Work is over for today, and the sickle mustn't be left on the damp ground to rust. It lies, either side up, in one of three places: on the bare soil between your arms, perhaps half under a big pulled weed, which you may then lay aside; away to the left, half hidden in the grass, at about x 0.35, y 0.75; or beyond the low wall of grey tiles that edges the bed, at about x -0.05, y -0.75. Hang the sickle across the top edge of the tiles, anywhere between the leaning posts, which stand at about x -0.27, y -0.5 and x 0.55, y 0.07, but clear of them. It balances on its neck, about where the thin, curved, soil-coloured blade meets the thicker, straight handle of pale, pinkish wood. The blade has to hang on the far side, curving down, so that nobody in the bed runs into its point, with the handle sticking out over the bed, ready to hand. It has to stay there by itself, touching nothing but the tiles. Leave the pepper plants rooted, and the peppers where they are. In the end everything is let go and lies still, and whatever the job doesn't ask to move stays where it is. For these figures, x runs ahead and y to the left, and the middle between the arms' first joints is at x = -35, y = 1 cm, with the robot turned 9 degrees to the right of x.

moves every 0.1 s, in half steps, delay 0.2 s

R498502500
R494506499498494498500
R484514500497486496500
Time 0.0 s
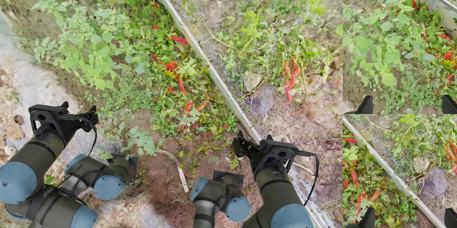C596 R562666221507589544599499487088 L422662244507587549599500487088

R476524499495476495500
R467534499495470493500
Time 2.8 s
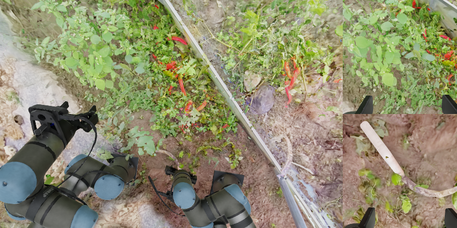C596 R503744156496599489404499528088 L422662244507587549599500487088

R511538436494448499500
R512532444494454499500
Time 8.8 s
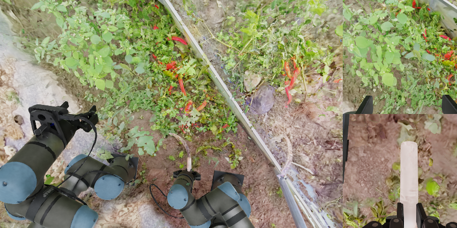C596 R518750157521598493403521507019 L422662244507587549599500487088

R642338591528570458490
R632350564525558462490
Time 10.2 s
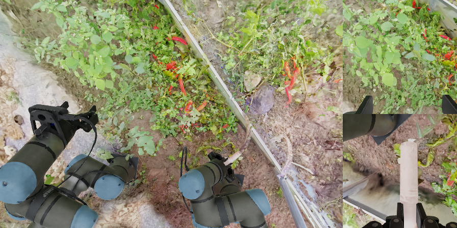C596 R554708181554584492442544568019 L422662244507587549599500487088

R563506505440534476490
R572502510432538477490
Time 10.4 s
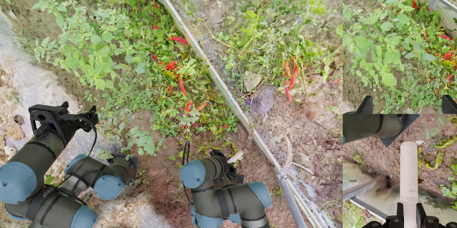C596 R558709181557580480448554566019 L422662244507587549599500487088

R575498514426538478490
R575494517426536480490
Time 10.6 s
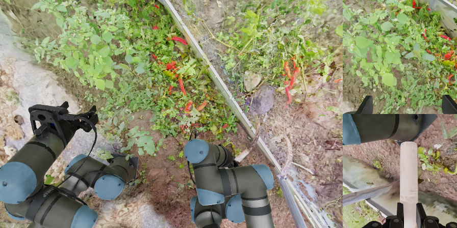C596 R563709182559569459459570559019 L422662244507587549599500487088

R571492518431530484490
R563494519440524488490
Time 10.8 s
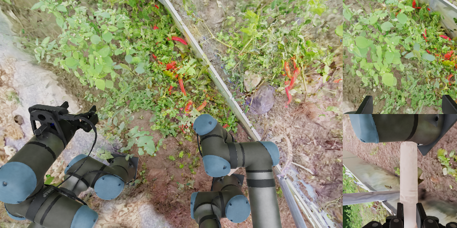C596 R570709183557553437471584545019 L422662244507587549599500487088

R551496519451518495490
R532498514469512498490
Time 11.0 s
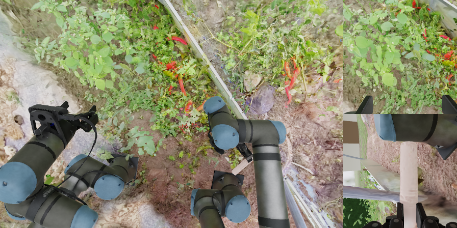C596 R577708185553536423479593529019 L422662244507587549599500487088

R515500506486506500490
hold
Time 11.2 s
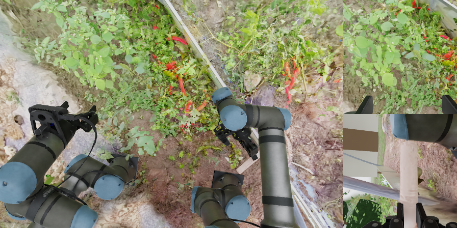C596 R581708187549523416481597516019 L422662244507587549599500487088

hold
hold
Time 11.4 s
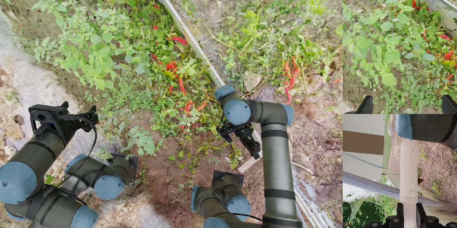C596 R582708187547520414481597513019 L422662244507587549599500487088

hold
R500510500
R500518500
R500524500
R502522500
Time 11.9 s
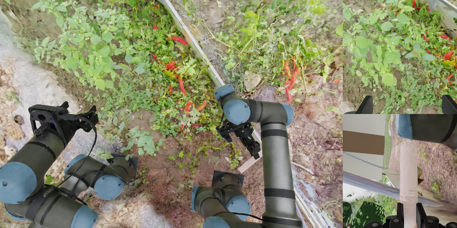C596 R582709187547520414481597512019 L422662244507587549599500487088

R502520500
R500518500500502498490
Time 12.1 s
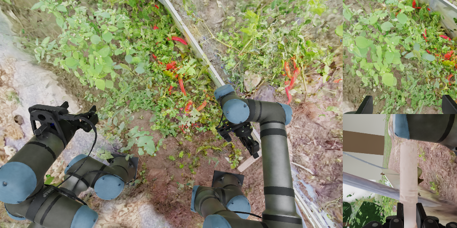C596 R582711187547520414481597512019 L422662244507587549599500487088

R500516500
R500516500
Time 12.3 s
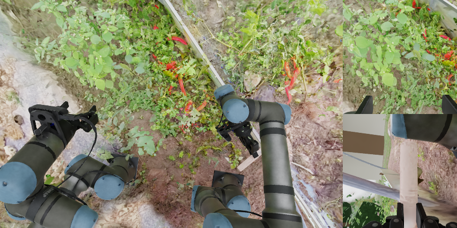C596 R582712187547520414482597512019 L422662244507587549599500487088

R500514500
R500512500
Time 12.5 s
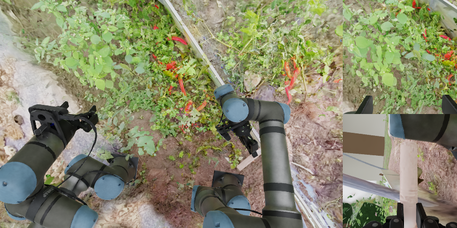C596 R582714187547519414482598512019 L422662244507587549599500487088

R500510498
R500510498
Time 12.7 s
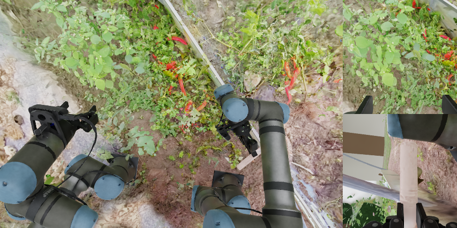C596 R582715187547519414482598513019 L422662244507587549599500487088

R500510498
R500510500
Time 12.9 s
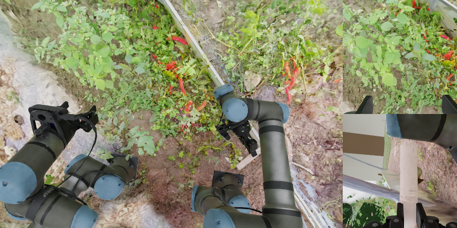C596 R582716187547519414482598513019 L422662244507587549599500487088

R500508500
R500508500
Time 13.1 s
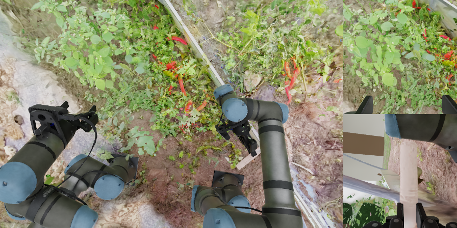C596 R582716187547519414482598513019 L422662244507587549599500487088

R500506500
R500506498
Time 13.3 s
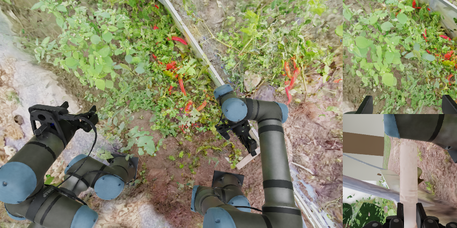C596 R582717187547519414482598513019 L422662244507587549599500487088

R500506498
R500506498
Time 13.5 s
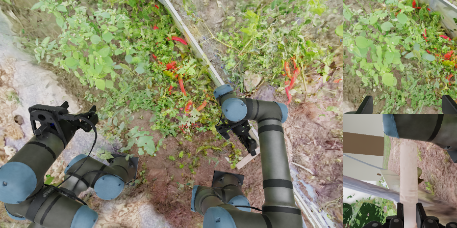C596 R582718187547519414482598513019 L422662244507587549599500487088

R500508500
R500506500
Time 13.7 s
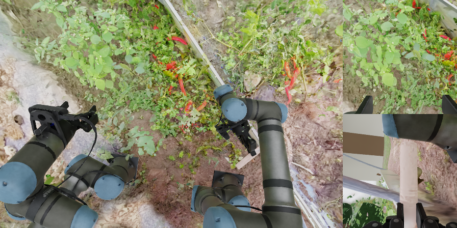C596 R582718187547519414482598512019 L422662244507587549599500487088

R500508500
R500506500
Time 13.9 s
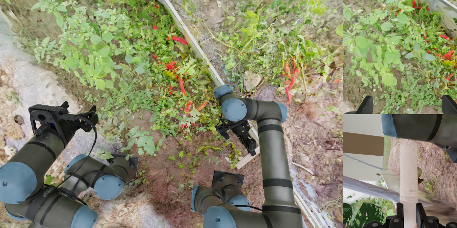C596 R582718187547519414482598513019 L422662244507587549599500487088

R500508500
R500504498
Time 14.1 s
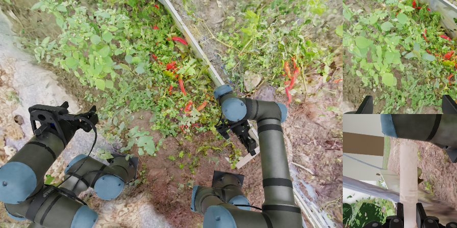C596 R582719187547519414482598513019 L422662244507587549599500487088

R500504498500500500540
R500502498500500500540
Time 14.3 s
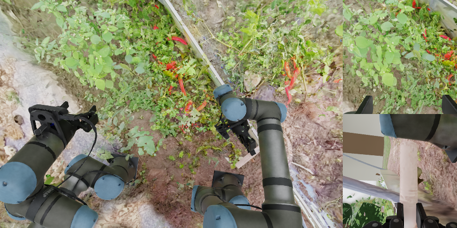C596 R582719187547519414482598513019 L422662244507587549599500487088

R500500500500500500540
R500500500500500500535
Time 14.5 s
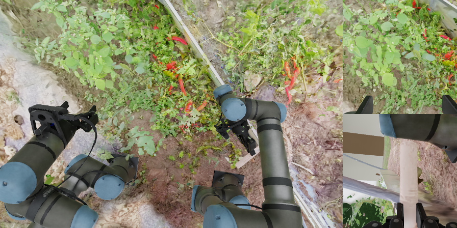C596 R582720187547519414482598512025 L422662244507587549599500487088

R500500500500500500522
R500500500500500500509
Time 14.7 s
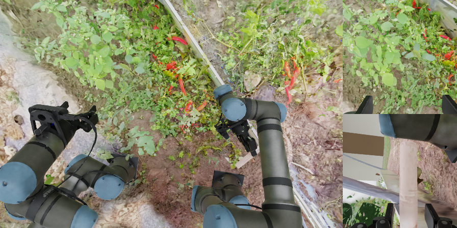C596 R582720187547519414482598512050 L422662244507587549599500487088

hold
hold
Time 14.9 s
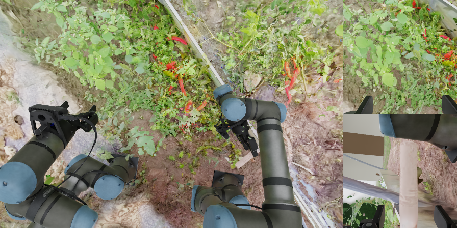C596 R582720187547519414482598512066 L422662244507587549599500487088

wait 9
R491488522
R467462567
R445436607
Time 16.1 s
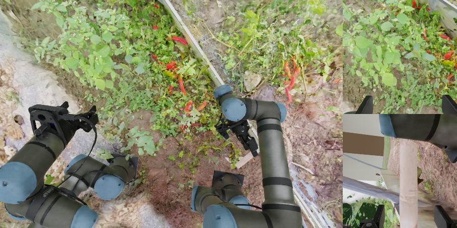C596 R582720187547519414482598512066 L422662244507587549599500487088

R444438599
R467466551
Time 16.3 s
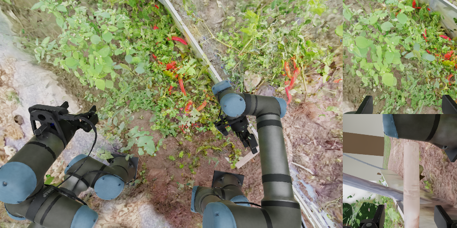C596 R579716194547519414482598512066 L422662244507587549599500487088

R490492512
hold
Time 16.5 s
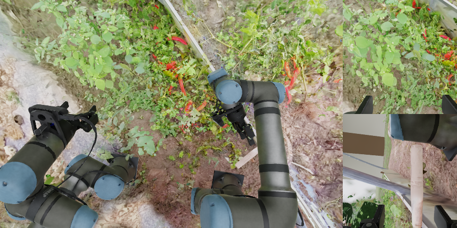C596 R574710203547520414482598513066 L422662244507587549599500487088

hold
hold
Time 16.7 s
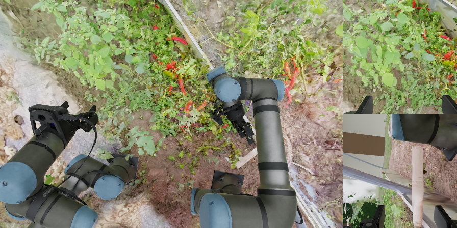C596 R574710203547519414482598512066 L422662244507587549599500487088

hold
hold
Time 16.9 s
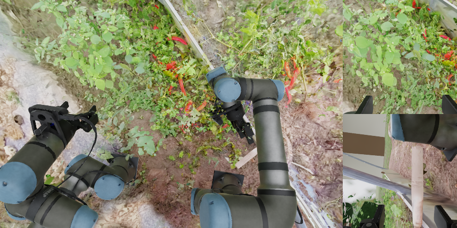C596 R574710203547519414482598512066 L422662244507587549599500487088

hold
hold
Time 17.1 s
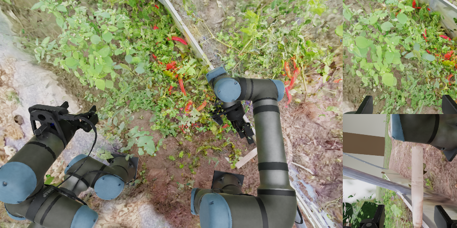C596 R574710203547519414482598512066 L422662244507587549599500487088

hold
hold
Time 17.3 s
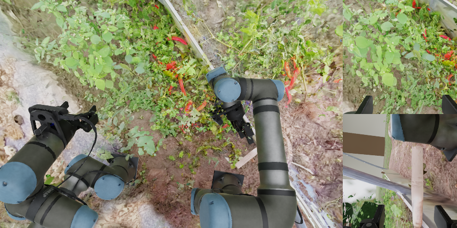C596 R574710203547519414482598512066 L422662244507587549599500487088

hold
hold
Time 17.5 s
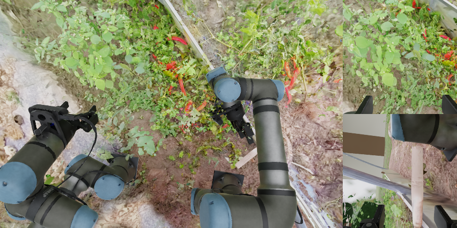C596 R574710203547519414482598512066 L422662244507587549599500487088

hold
hold
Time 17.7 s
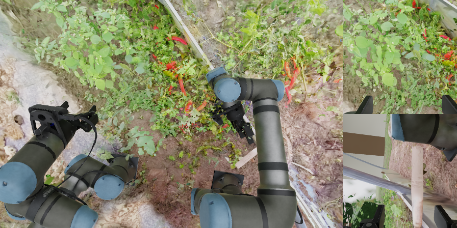C596 R574710203547519414482598512066 L422662244507587549599500487088

done
